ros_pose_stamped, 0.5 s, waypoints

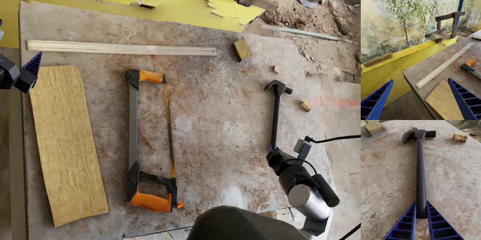R 521 -505 13, 82 -4 -57, -5 -100 0, 21. L 438 313 204, 92 -27 -27, -28 -96 -1, 103. Camera 66 238 861, 42 -38 -83, 15 -87 47
right_pose: {position: {x: 0.5210, y: -0.5047, z: 0.0130}, orientation: {x: 0.885, y: -0.022, z: 0.465, w: 0.014}}
right_gripper: {position: 0.0210}
left_pose: {position: {x: 0.4381, y: 0.3126, z: 0.2045}, orientation: {x: 0.787, y: -0.117, z: 0.600, w: 0.083}}
left_gripper: {position: 0.1034}

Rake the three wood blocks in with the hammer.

right_pose: {position: {x: 0.5341, y: -0.5117, z: 0.0168}, orientation: {x: 0.879, y: -0.044, z: 0.474, w: 0.028}}
right_gripper: {position: 0.0000}
